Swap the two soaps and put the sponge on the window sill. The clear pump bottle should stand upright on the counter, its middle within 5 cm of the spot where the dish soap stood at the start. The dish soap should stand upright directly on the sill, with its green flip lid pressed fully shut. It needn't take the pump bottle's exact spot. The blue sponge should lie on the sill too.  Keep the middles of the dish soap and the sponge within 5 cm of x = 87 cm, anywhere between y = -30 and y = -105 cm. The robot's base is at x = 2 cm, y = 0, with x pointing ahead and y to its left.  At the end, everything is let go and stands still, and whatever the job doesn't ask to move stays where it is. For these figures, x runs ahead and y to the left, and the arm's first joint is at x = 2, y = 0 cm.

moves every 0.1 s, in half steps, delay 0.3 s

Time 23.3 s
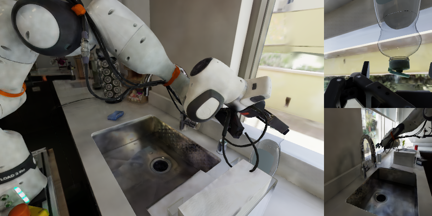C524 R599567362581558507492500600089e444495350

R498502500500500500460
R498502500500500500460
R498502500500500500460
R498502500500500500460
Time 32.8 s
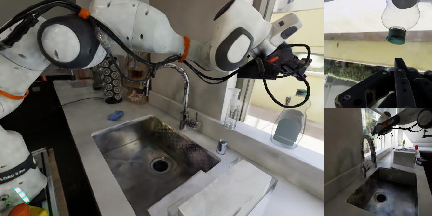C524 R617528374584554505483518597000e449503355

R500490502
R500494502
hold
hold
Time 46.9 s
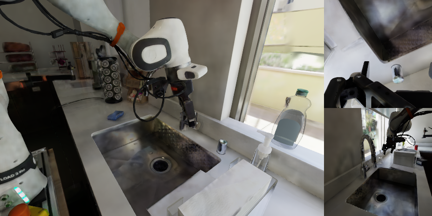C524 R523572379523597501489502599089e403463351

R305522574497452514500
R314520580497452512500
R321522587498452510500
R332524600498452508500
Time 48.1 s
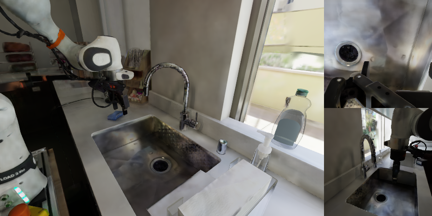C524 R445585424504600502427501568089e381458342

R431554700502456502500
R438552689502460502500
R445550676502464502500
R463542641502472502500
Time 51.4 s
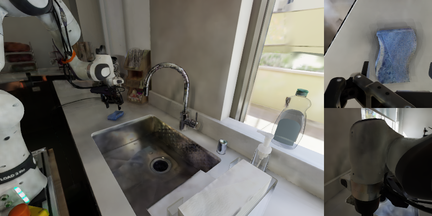C524 R420607476502600507405500530089e392470383

R507528516
R507512516
R506506511
R504506509
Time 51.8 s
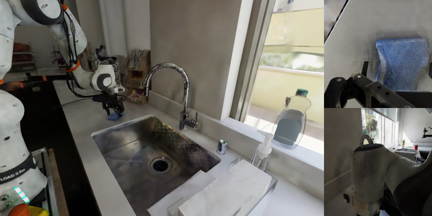C524 R419618476501600506405499530089e394475389

R505508507
R503508505
R503508505
R502506502
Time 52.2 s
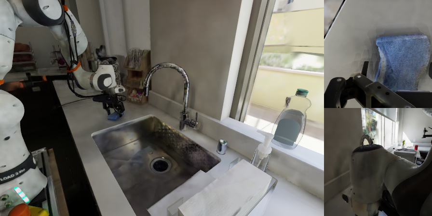C524 R420619477502600507405500530089e395475390

hold
hold
hold
hold
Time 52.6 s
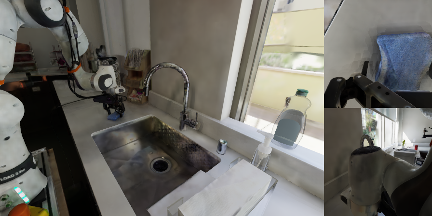C524 R420620478502600506404500530089e395476391

hold
R498498498500500502477
R498496498500500502477
R498496498500500502480
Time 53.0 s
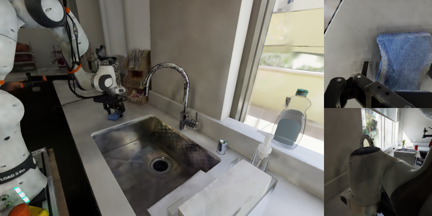C524 R420620478502600506405500530089e395476391

R498496498500500502489
R497494493
R498496491
R498488491
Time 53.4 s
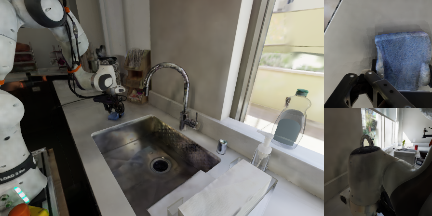C524 R420619479503600507405500530066e395476391

R498478491
R498450489
R501424488
R501404486
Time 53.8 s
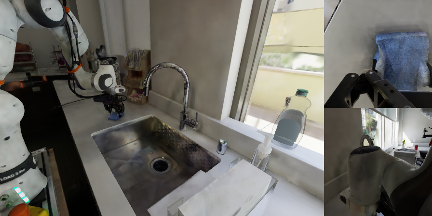C524 R420619479503600507405500530065e395476391

R500392484
R498408483
R494430482
R492460482
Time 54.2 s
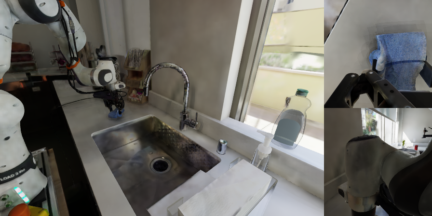C524 R421611479503600506405501531065e394473387

R490482481
R487494483
R487498483
R487496485
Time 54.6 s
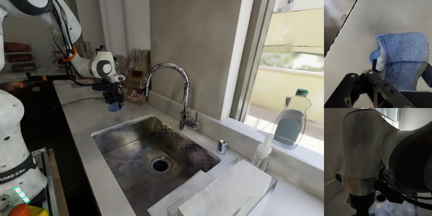C524 R422601479504600506405502531065e392469381

R491494486
R494492489
R497494493
R499496496
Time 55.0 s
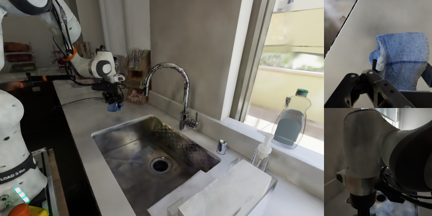C524 R421601478502600506405500531065e392469381

hold
hold
hold
hold
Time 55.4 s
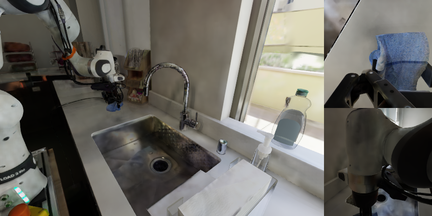C524 R421600476502600506405500530065e391468379

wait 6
R506498491500502498500
R513494480
R529482445502506498500
R542468411502510498500
R560452370505512497500
R570438343505514497500
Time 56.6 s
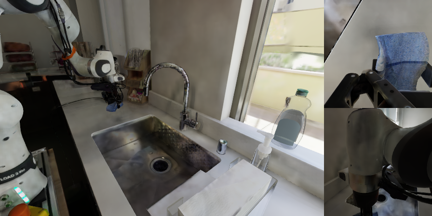C524 R421600475501600506405500531065e391467378

R571430325507516497500
R571426317507516497500
R573428318507518497500
R575432320507518497500
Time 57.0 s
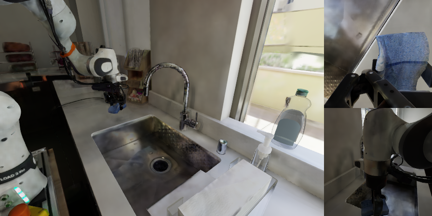C524 R431596459502600505407500537065e390463368

R585438328507520497500
R598442337507522495500
R613448351505524495500
R627454362504524493500
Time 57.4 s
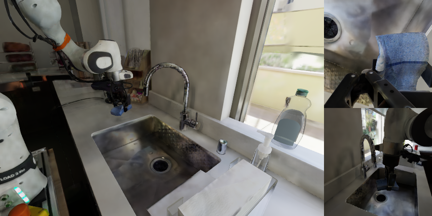C524 R445587434503600507411500546065e384459349

R641460380504526493500
R653466393504528493500
R670470409502528492500
R684476420501530494500
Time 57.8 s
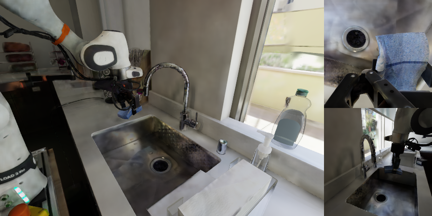C524 R463579412506599511418499558065e379458337

R694484430499532494500
R698492437501532496500
R703496443499532496500
R707498443499532496500
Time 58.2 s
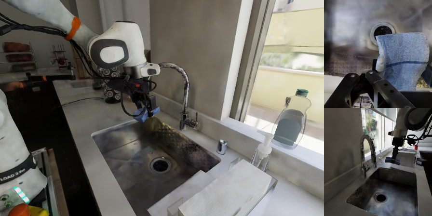C524 R485573396512598513428499570065e383458337

R711500455499530494500
R713502465500528492500
R711506483502524490500
R710510497502520490500
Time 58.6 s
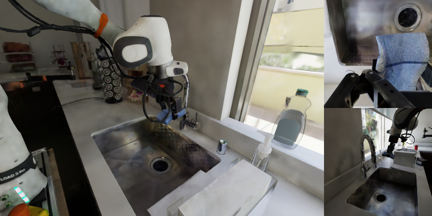C524 R512570386518597514442499581065e396460346

R706514513503518488500
R705516527501514486500
R698520542503512484500
R693522553504510482500
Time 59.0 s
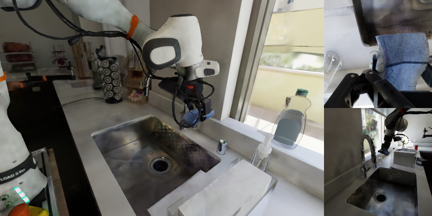C524 R539569383525596515453498588065e412467357

R684522557504510482500
R680520556504510482500
R668522554505510485500
R661522552505510485500
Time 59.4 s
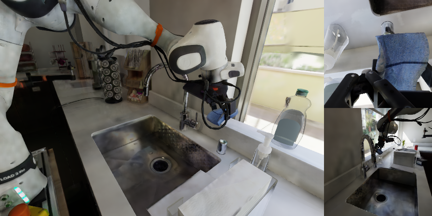C524 R563571388533593516458499591065e427480364

R641536548505508487500
R625550544505508489500
R600568539502506492500
R581580534501504496500
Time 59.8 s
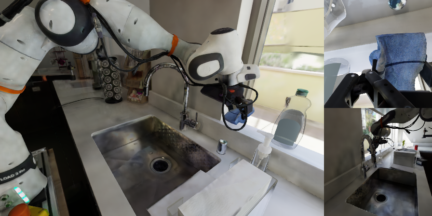C524 R583573395540590517461500592065e441496368

R559574528
R547560521
R534546514501502494500
R526534512
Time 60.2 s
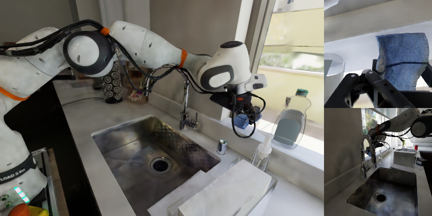C524 R594583399541589517462499593065e450513368

R521518509501504496519
R519506508501504494519
R517500508501504494517
R515498507499504496508
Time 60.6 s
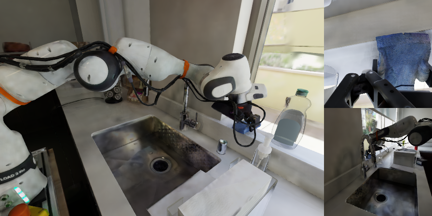C524 R597591400541590518462499593067e453523367

R515498507
R515498507
R514500503
R510500500
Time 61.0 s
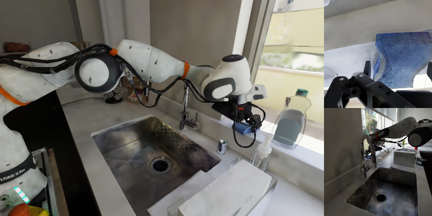C524 R597592401541589518463499593085e453525367

R507500495
R503498495
R501498496
R498498498
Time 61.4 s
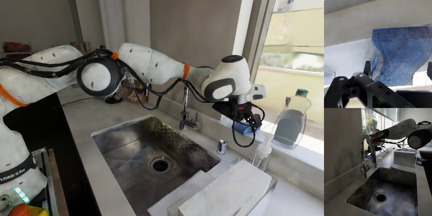C524 R599592402543589518464499593085e454527367

hold
hold
hold
hold
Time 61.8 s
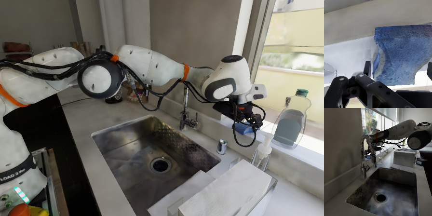C524 R599592401543589517464500593085e454529367

R492490498
R489482495
R475458490
R464438488
R443416479
R424406473
R407410467
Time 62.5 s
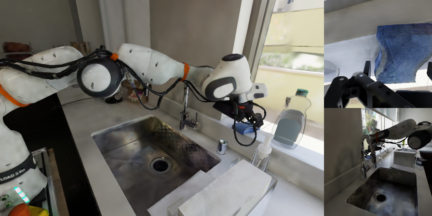C524 R599590401544588516465500593085e453526367

R396418463
R402442470501494504500
R411462476501494504500
R429484486
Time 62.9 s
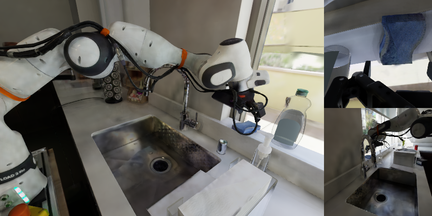C524 R595576397545588516466501594085e449511368

R446500496
R459508501
R468508505
R472506506
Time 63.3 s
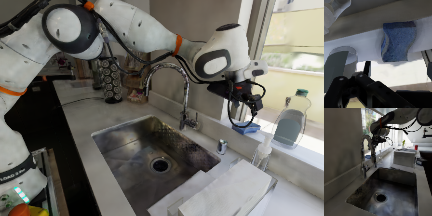C524 R588569393543589516466499594085e442498367

R476502505
R475504503
R474514498
R477524493
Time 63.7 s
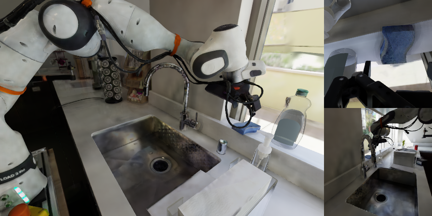C524 R586568393544588516465500594085e441495367

R485528493
R493524494
R500514500
R503504503
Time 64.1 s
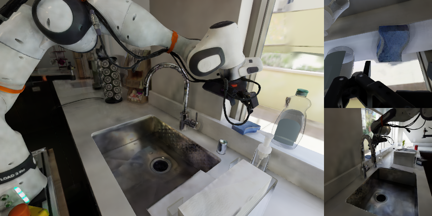C524 R583567394544588517463500593085e439492367

R507498504
R508496502
R508496502
R508496500
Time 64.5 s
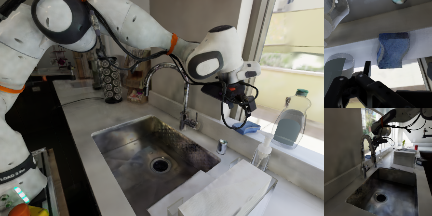C524 R582570393543589517463500593085e439492367

R508496500
R506498499
R506500501
R504504501
R503504503
R502506502
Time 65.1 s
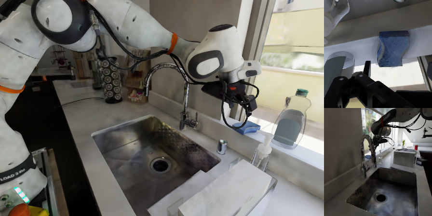C524 R583569393543589517463500593085e439492367

R502506500
R502504500
hold
hold
hold
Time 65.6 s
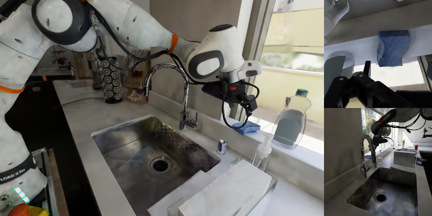C524 R583569393543589517463500593085e439492367

hold
hold
hold
hold
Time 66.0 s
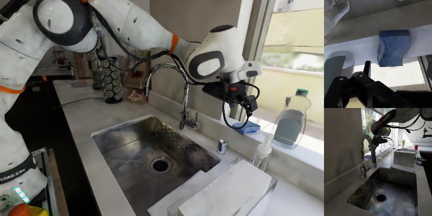C524 R583570393543589517463500593085e439493367

hold
hold
hold
hold
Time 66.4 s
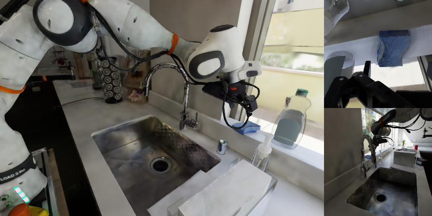C524 R583569393543589517463500593085e439493367

hold
hold
hold
hold
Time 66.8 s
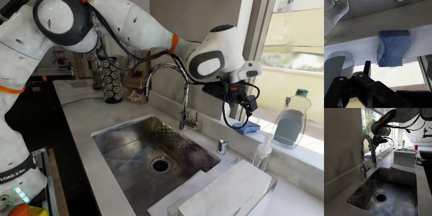C524 R583569393543589517463500593085e439493367

hold
hold
hold
hold
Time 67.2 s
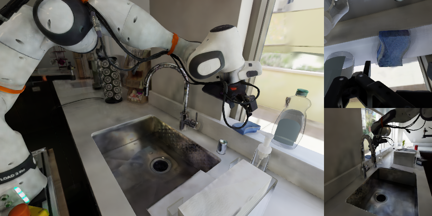C524 R583569393543589517463500593085e439493367

done
